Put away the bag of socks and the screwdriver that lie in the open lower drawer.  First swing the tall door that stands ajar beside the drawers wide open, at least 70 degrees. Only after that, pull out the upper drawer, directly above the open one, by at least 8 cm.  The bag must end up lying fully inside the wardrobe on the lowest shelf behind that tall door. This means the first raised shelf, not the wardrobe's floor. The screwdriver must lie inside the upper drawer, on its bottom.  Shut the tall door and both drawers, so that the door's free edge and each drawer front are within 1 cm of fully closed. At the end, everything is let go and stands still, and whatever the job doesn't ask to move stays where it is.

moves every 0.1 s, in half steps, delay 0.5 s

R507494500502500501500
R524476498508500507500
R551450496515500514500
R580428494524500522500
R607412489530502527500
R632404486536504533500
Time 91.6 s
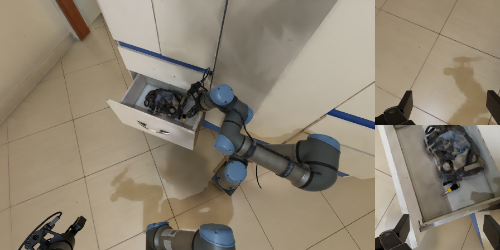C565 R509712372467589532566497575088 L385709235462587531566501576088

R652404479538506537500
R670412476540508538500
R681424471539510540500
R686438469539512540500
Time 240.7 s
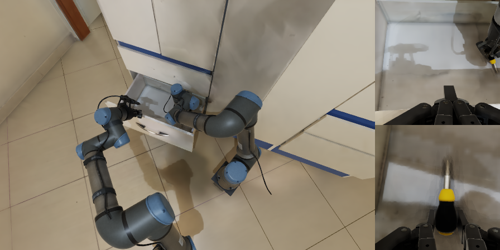C565 R495808405513598486402514514028 L431747385530581551590493458000

hold
hold
hold
hold
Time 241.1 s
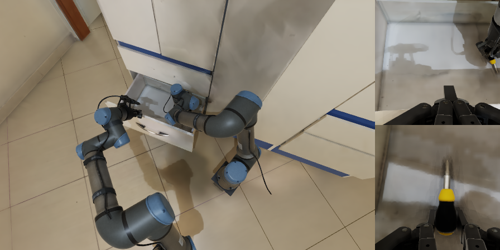C565 R495808404513598486402515514028 L431747385530581551590493458000

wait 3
R495464497505500499490
R486388485523496497490
R482318471536494498490
R488328469537494501490
R499408483520498502490
R500474496506500501490
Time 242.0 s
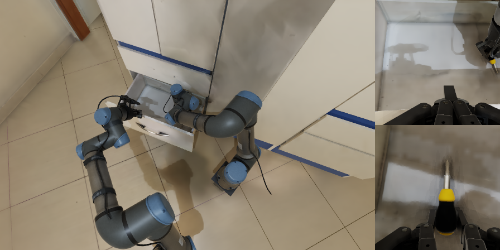C565 R495808404513598486402515514028 L431747385530581551590493458000

hold
hold
hold
R491490507502502501490
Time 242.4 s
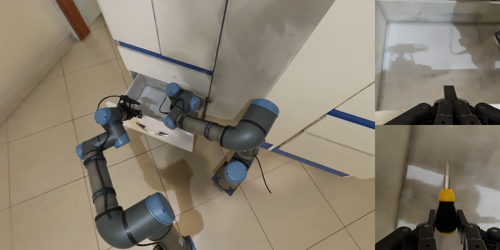C565 R493781400514599506402513514028 L431747385530581551590493458000

R472464520505504503490
R446426540512508507490
R419382557519512511490
R404346566523516516490
R395312570525520520490
R397288567528522524490
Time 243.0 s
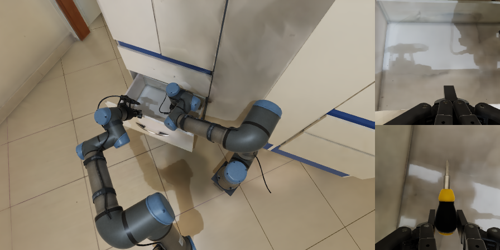C565 R491779401513599506402512515028 L431747385530581551590493458000

R406270560528524526490
R420262548527524528490
R437264535525524529490
R454276522523522528490
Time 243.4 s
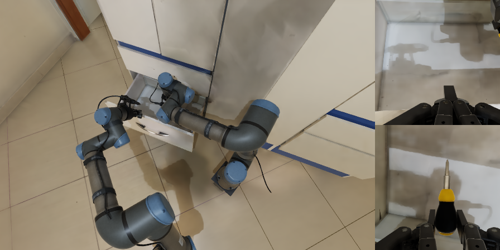C565 R475754412505598518403500525028 L431747385530581551590493458000

R471300513521520527490
R484332507516518524490
R492372502512514519490
R497420501507508511490
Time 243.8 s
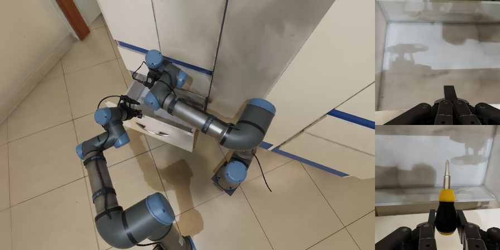C565 R460711421493593535410479537028 L431747385530581551590493458000

R498466499504504505490
R500492500
hold
hold
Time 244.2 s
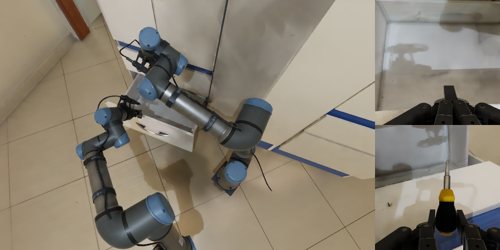C565 R456679423483587546419461544028 L431747385530581551590493458000

hold
hold
L505498508502500501500
L519488530509498501500
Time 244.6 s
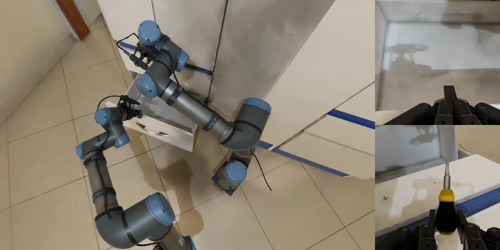C565 R456675423482586548421459545028 L431747385530581551590493458000

L544472563518494501500
L570452593526492499500
L593436609533492496500
L613424612537494492500
L632416607539496489500
L641412591540498487500
L640416574537498485500
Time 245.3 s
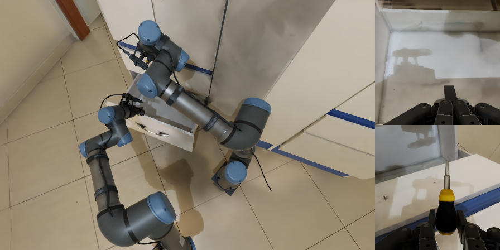C565 R456675423482586548421459545028 L437743394528576559592498460000

L626426554533500485500
L603442538525502485500
L567464521517502491500
L534484509508502495500
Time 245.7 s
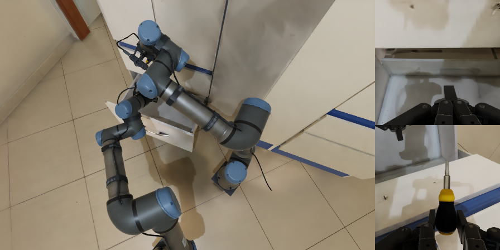C565 R456675423482586548421459545028 L459728413529559576593501463000

L511494502
hold
hold
hold
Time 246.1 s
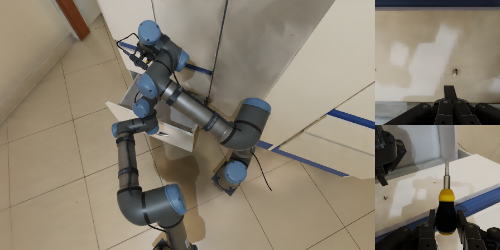C565 R456675423482586548421459545028 L478717421534542584593500463000

L505502508500500500522
L506506513500500500522
L509510517500500500521
L508510514500500500508
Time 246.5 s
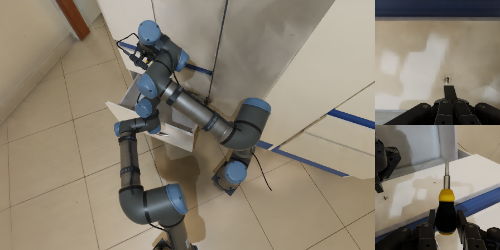C565 R456675423482586548421459545028 L479717421534541584593500463000

L508510514
L507508511
L507508511
L505506510
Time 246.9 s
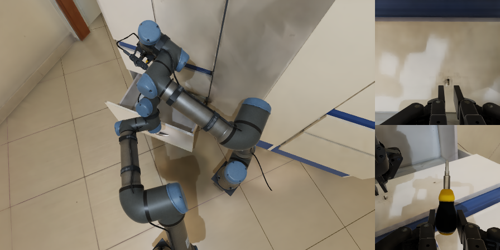C565 R456675423482586548421459545028 L480718423534541584593500463022

L505506510
L505506508
L505506508
L505506508
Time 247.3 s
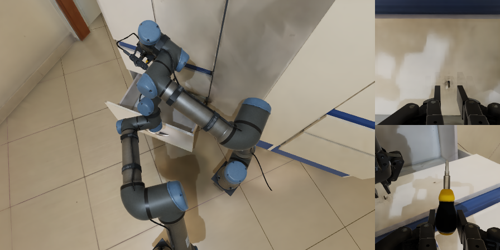C565 R456675423482586548421459545028 L481719425534541584593500463022

L505506508
L506504506
L504504505
L504504505
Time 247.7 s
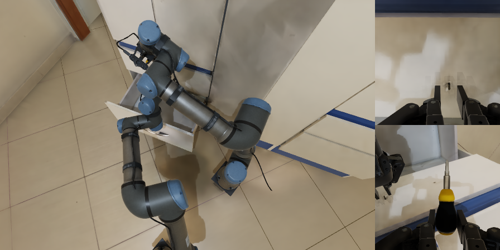C565 R456675423482586548421459545028 L481720426534541584593500463022

L504504505
L504502505
L504502505
L504504505
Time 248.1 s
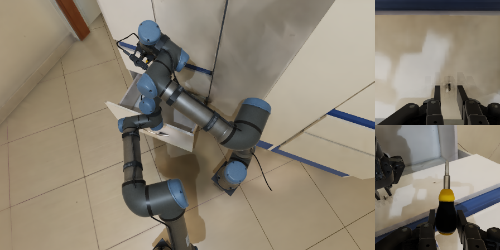C565 R456675423482586548421459545028 L482720427534541584593500463022

L504504505
L504504505
L502504504
L504504505
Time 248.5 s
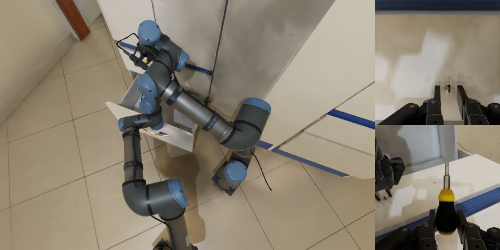C565 R456675423482586548421459545028 L482721428534541584593500463022

L502504504
L503502502500500500478
L502502501500500500478
L502502501500500500479
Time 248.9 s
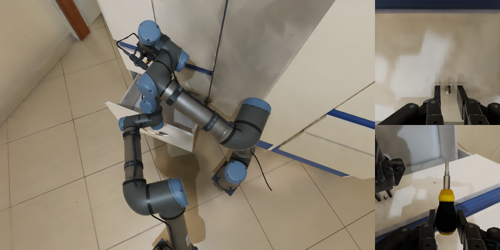C565 R456675423482586548421459545028 L482721429534541584593500463022

L502502501500500500495
L500500496
hold
L500500496
